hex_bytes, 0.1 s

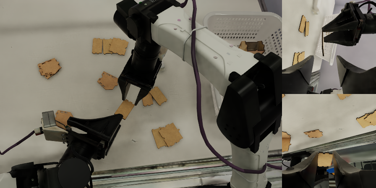R 29 610 233, -10 96 -25, 92 -1 -39, 30. L -12 592 159, 38 26 89, 10 -97 24, 44. Camera 719, 8 93 37, 100 -9 0

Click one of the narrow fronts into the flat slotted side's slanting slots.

800800800800800800C787ED81581480C7B97EE7E2
